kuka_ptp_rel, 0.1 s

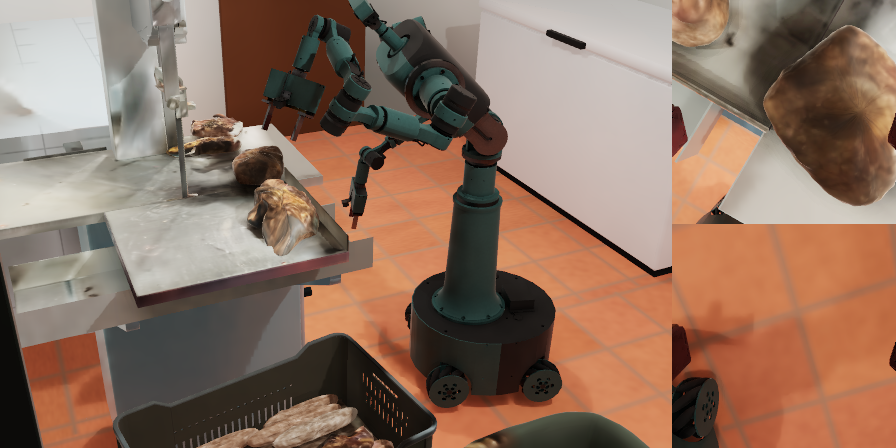R joints 118 -88 74 76 -9 -51 -158, 406 -419 -16, 16 -2 -99, -2 -100 2, 86. L joints -74 64 -7 -103 -93 115 -121, 689 352 655, 36 31 -88, 73 -68 7, 86. Base. Camera 735 2296 1410, -9 -88 -47, -100 10 0

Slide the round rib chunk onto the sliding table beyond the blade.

L: PTP_REL {A1 1.06, A2 3.92, A3 0.70, A4 1.98, A5 0.37, A6 -0.41, A7 -3.10}
L: GRIP(85.6)
